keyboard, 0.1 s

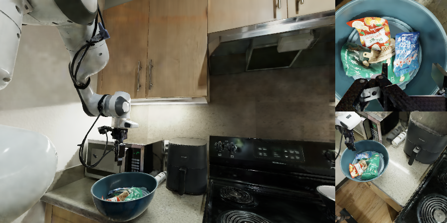R -237 208 681, -1 100 0, -50 0 86, 66. Camera 428, 0 -7 100, 100 -3 0

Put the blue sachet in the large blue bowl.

> x1
